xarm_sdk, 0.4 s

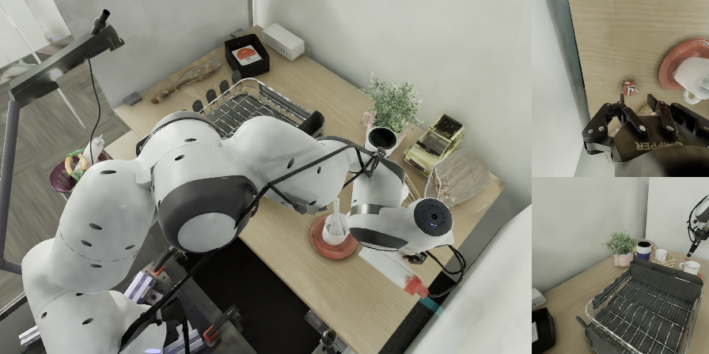R 601 -325 283, 22 4 -97, -6 100 3, 56. Camera 134 -315 1168, 38 37 -85, 70 -72 0
arm.set_servo_cartesian([600.8, -325.3, 282.6, 178.1, 12.9, -177.0])
arm.set_gripper_position(539)

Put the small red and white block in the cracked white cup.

arm.set_servo_cartesian([602.7, -329.1, 283.9, 179.8, 13.5, -177.7])
arm.set_gripper_position(537)
